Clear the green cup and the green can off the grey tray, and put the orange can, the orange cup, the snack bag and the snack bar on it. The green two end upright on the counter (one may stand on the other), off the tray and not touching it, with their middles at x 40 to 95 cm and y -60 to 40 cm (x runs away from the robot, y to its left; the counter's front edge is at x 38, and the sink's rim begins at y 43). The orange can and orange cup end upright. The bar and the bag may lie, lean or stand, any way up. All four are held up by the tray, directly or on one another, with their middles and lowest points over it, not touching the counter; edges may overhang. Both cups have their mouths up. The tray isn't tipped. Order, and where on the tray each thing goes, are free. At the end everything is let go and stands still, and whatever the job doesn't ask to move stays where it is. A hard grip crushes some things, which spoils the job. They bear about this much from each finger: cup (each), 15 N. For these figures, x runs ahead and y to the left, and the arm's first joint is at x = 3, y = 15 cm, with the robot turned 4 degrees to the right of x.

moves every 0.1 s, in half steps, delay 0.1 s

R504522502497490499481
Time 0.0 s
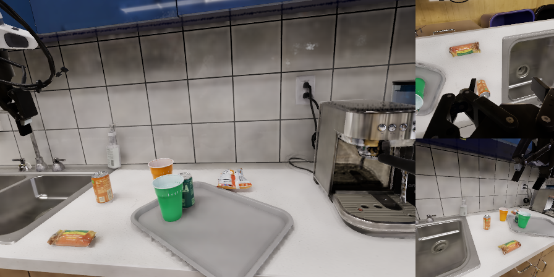C515 R390522363481595524405476519087e416433231

R509544507495480499481
R516582511488454495484
R520612518483432491493
R523626524480416486500
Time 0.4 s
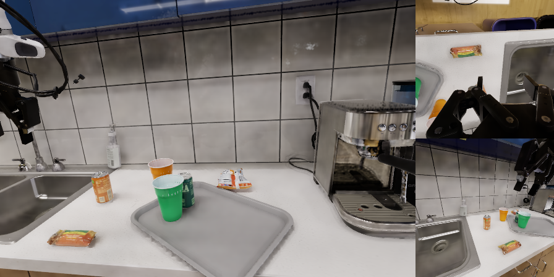C515 R392528362479596519403478508068e416431237

R524628530478406483500
R520622535479400480500
R519616537482398478500
R520612535485396474500
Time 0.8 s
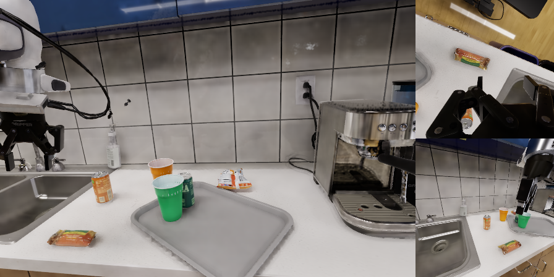C515 R395546363484599500408485465068e417426258

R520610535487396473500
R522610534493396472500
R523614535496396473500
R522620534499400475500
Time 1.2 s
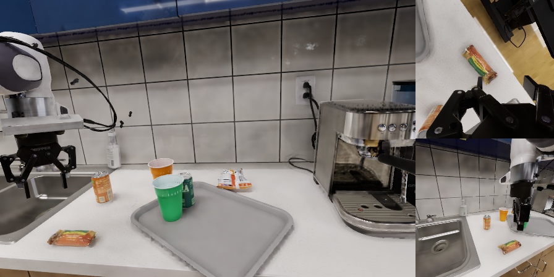C515 R399563366501599489436493424068e414426279

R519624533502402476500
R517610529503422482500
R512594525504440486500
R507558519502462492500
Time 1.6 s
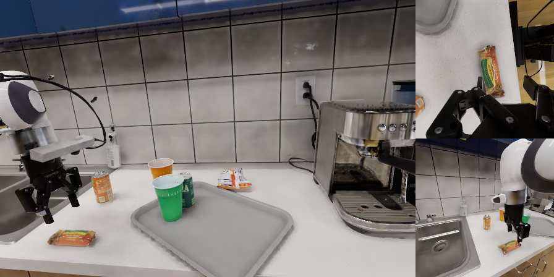C515 R402582370519598495478499402068e411431295

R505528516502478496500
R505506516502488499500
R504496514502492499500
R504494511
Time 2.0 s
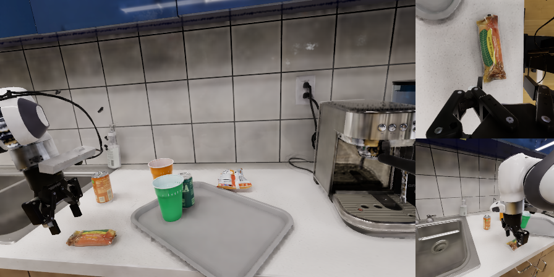C515 R403586371520598496486499401068e410433300

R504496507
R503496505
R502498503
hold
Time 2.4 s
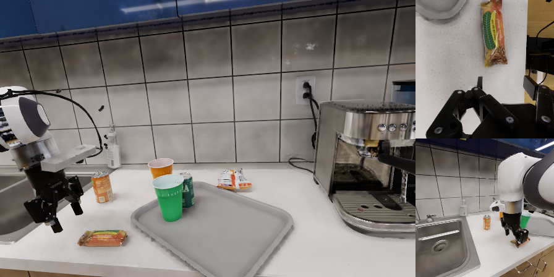C515 R403586372521598497488500401068e410433300

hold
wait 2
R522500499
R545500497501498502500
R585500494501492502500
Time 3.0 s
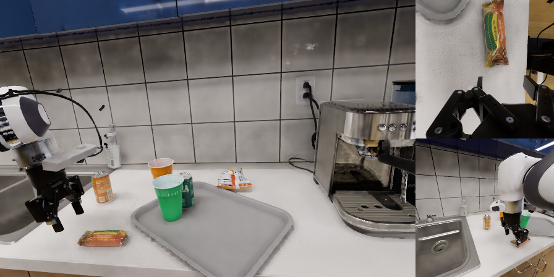C515 R404586372521598497488500401068e410433300

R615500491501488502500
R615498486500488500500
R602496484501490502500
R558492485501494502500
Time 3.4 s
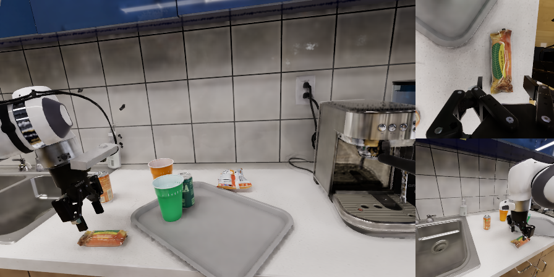C515 R419586373522598498493500400068e414433301

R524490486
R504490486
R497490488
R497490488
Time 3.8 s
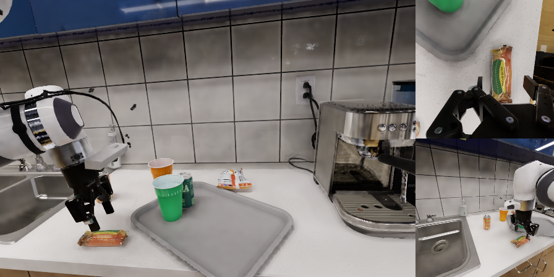C515 R425587372521598499495500400068e416433301

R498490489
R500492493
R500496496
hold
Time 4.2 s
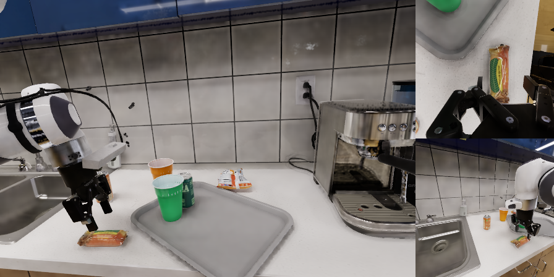C515 R424585371521598499496500400068e416432299

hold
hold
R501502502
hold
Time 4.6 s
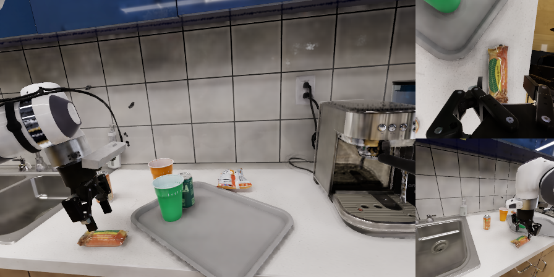C515 R425585371521598499496500400068e416432299

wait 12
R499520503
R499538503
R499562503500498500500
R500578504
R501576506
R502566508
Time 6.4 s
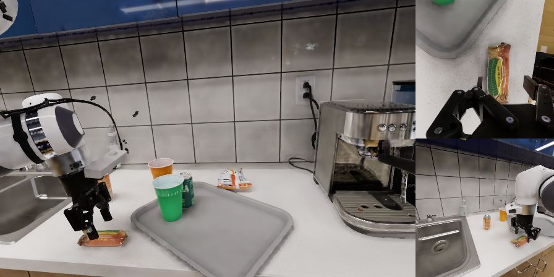C515 R424592370520598499499500400068e416435304

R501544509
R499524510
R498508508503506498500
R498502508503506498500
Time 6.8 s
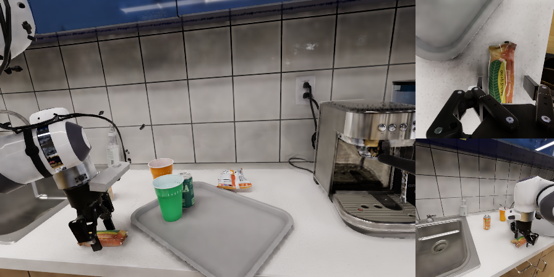C515 R425599370520598499499499400068e416439311

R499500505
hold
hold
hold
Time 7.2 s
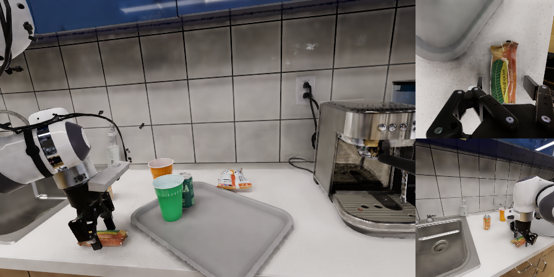C515 R424599371521598500497500400068e415439311

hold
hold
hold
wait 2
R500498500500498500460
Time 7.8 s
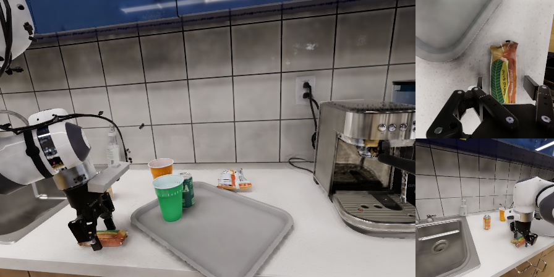C515 R424599371521598500496500400068e415439312

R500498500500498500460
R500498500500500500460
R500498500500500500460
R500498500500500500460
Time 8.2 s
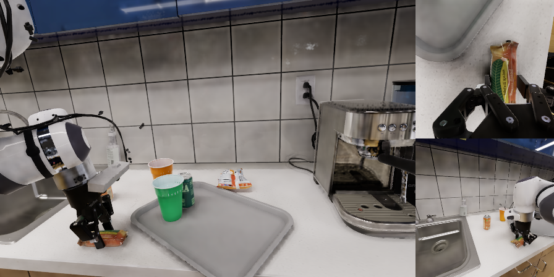C515 R424599371521598500496500400039e415439312

R500498500500500500461
R499500498498500501462
R499500498498500501462
hold
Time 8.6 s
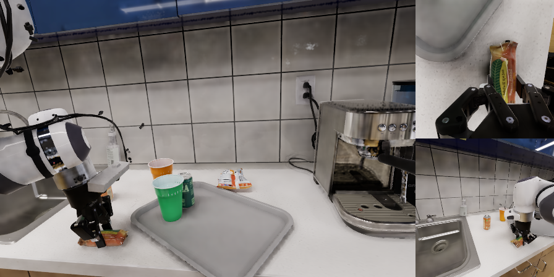C515 R424599371521598500496500400038e415439311

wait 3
R500478500
R502456499
R509410499499504498490
R519368496499506498490
R542334496499510498490
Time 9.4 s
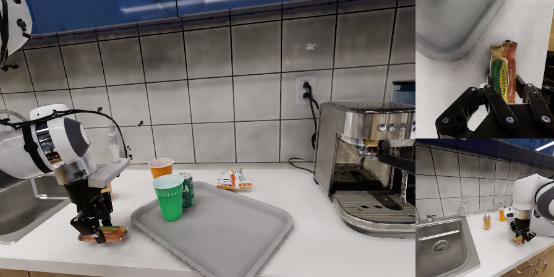C515 R425593373520598499494500400038e416436305

R561318494499512498490
R595332493500516500490
R620352495500518500490
R644390501498520501490
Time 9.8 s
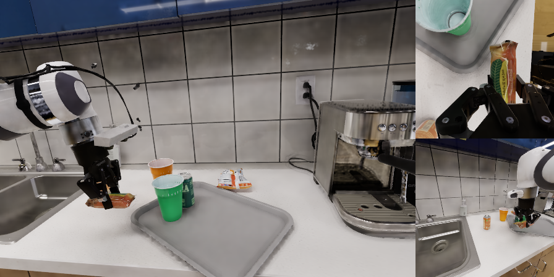C515 R437569376521598498487501401038e419429290

R657422508498520501490
R666450514497522502490
R669470519497522502490
R671482527494522501490
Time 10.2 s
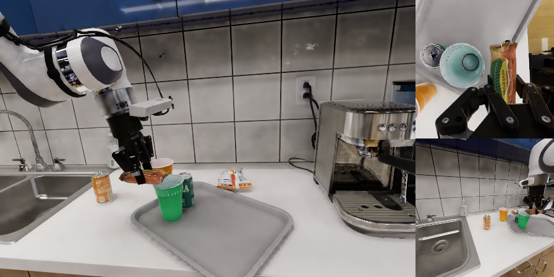C515 R459559377521598498477502403038e422428284

R673490533494524501490
R673502538494524501490
R674512540494522501490
R668542538494522501490
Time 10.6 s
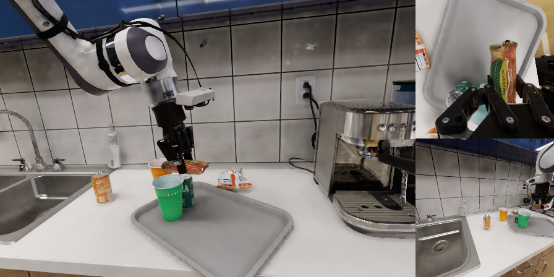C515 R485556380520598495465503406038e428430292

R664570539494520501490
R636612534494520501490
R614644533494518501490
R578660531497516499490
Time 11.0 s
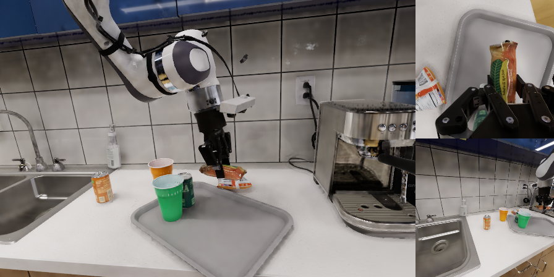C515 R507564383518598491454501411038e436439306

R552666530499512498490
R530648527499510498490
R516626523502508499490
R510588522503508498490
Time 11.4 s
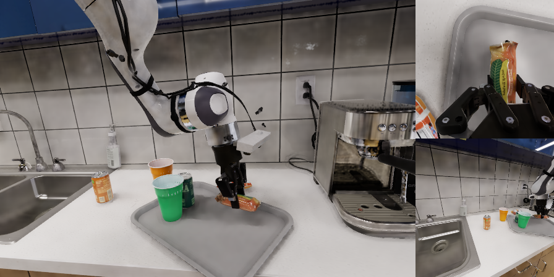C515 R515588384517598488449498414038e443451320

R509560520503506498490
R507534517503504498490
R506518515503504498490
R505510513503504498490
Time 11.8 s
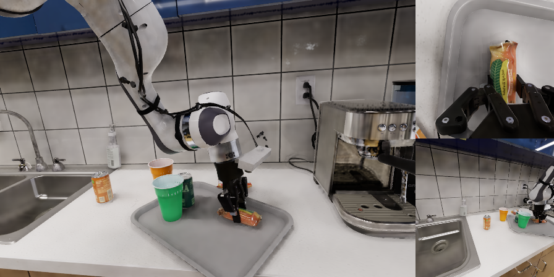C515 R515597385517598487449498414038e445458325

R504506511503504498490
R503506510503504498490
R502506508503504498490
R502506508503504498490
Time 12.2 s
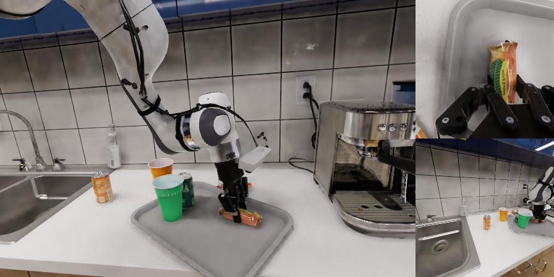C515 R516597386518598488448499414038e446459325

R501506506
R500504504
hold
hold
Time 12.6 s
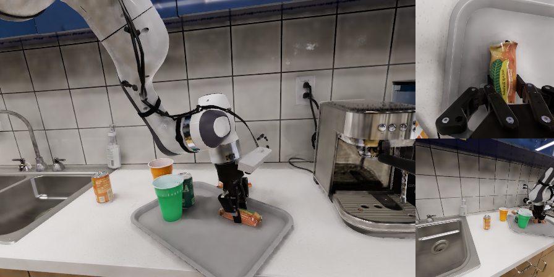C515 R516598387518598489447500415038e446459325

hold
hold
hold
R499500498500500500518
R499500498500500500518
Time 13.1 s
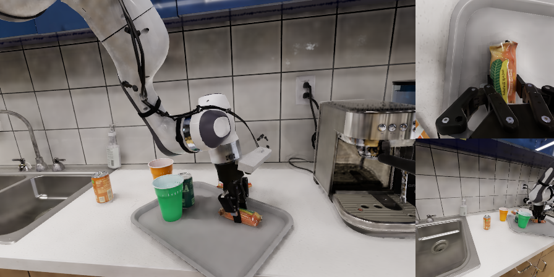C515 R516598387518598489447500415038e446459325

R499498498500500500518
R499498498500500500512
R499476498
R499454498501502502500
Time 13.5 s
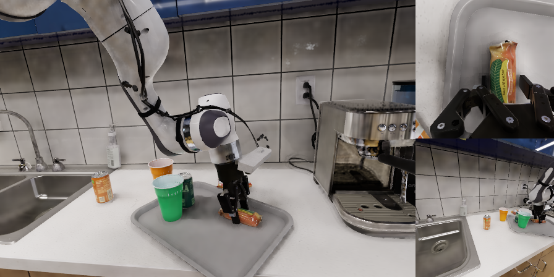C515 R516598387518598489447500415056e446459325

R486412499500528507500
R471374494496554514500
R444362491494578522500
R425362491496590525500
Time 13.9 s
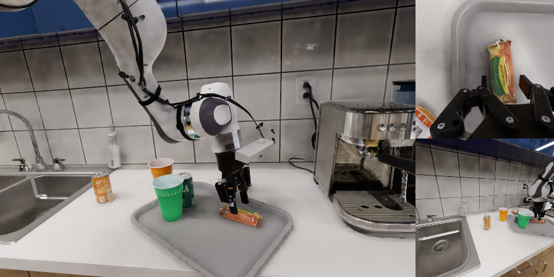C515 R515589388513598488434499425056e445455323

R405386493499598526500
R395408492499600526500
R387428489501600525500
R381438486503600526500
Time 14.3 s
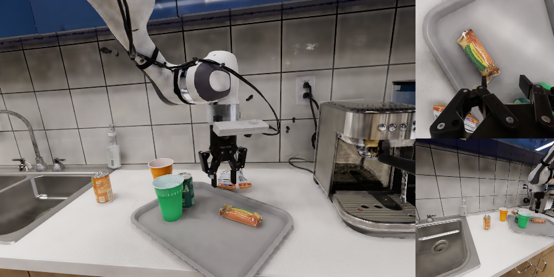C515 R501572391492599490405489471056e441447316

R372444482506598522500
R361446477508594521500
R375452476507574517500
R391460476508554509500
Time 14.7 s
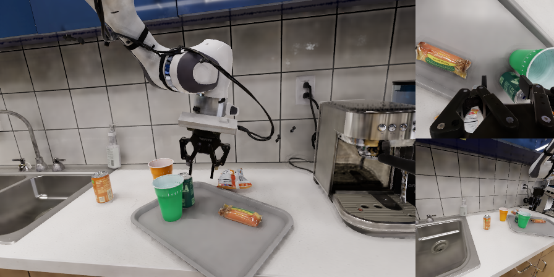C515 R484565393478598502404478517056e436441310

R429472474505532504500
R457482474501518502500
R477490476501508502500
R489492481
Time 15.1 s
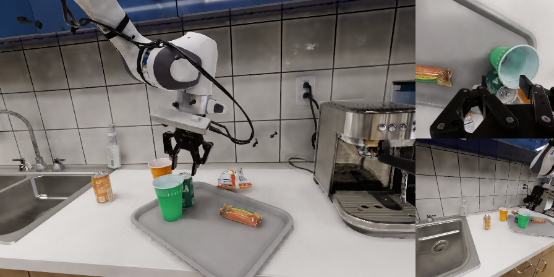C515 R477563392477597507407476528056e433437304

R491494484
R494494485
R493492488
R495492491
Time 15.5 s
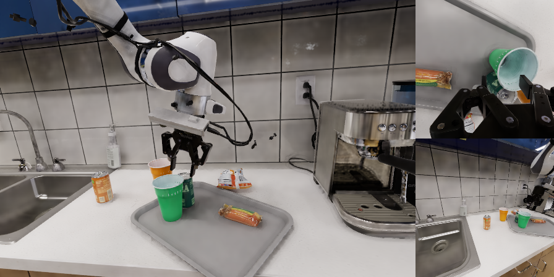C515 R476563391477597507408476530056e432436303

R495494496
hold
hold
R501504502
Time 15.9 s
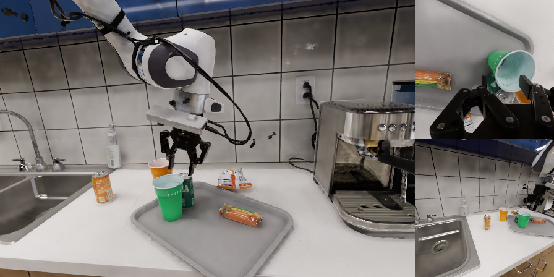C515 R475561390477597507408475530056e432435302

R504504502
R504504502
R504502502
R502502503
R502502503
R502502503
R502502503
R502502503
R502502503
R502502503
R502502503
R502502503
R502502503
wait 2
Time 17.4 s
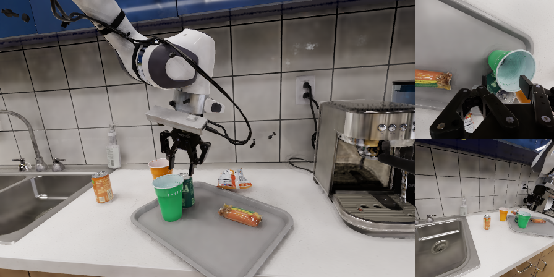C515 R476562390477597507408476530056e432435302

hold
hold
hold
R496516500500500500480
R492530502500500500480
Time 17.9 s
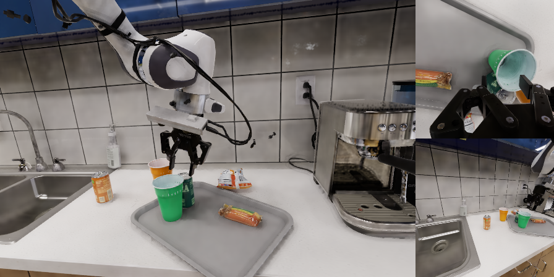C515 R476562390477597507408476530055e432436303

R486556504500500500483
R481578507500500500492
R478586506
R479586503
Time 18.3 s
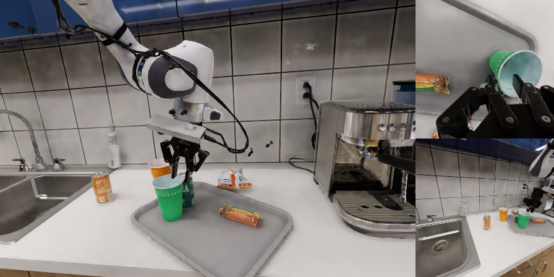C515 R474569391477597506408476531036e432438306

R482568501
R487552501
R492528498
R496512498
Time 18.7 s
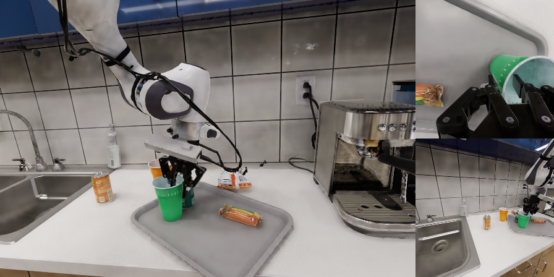C515 R472580392477597505408477532036e433442312

hold
hold
hold
hold
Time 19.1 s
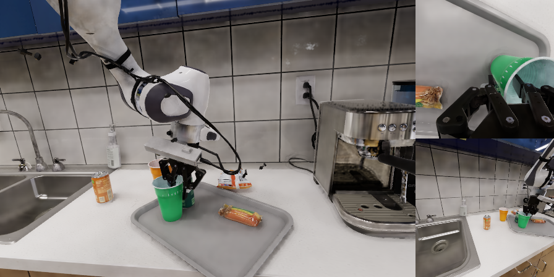C515 R472581392478597505408477531036e433442313

R498498497
R497498495
R497498495
R497498495
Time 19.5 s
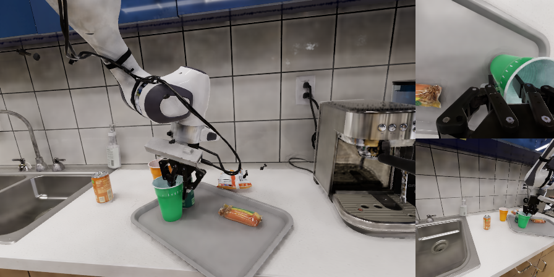C515 R471581392477597507407476530036e433442313

R498496497
R499494498
R499494498
R499494498
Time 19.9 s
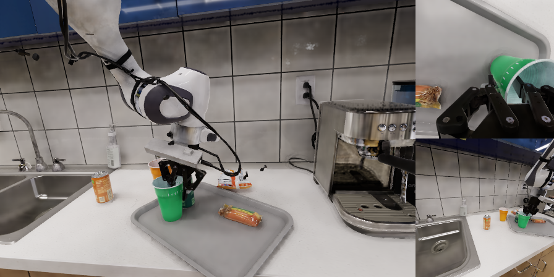C515 R471581392477597507407476530036e434442312

R497496499
hold
hold
hold
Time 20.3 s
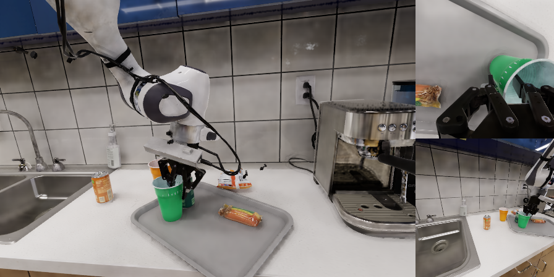C515 R471580392477597507408476529036e433442312

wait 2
R502502499500502500473
R502502499500502500473
R500500500500502500476
R501500502500500500485
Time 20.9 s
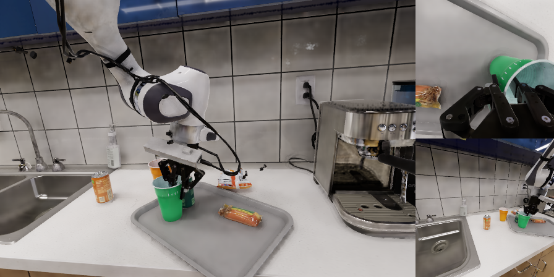C515 R471580391477597507408476530015e433441312

R501500502500500500494
hold
hold
hold
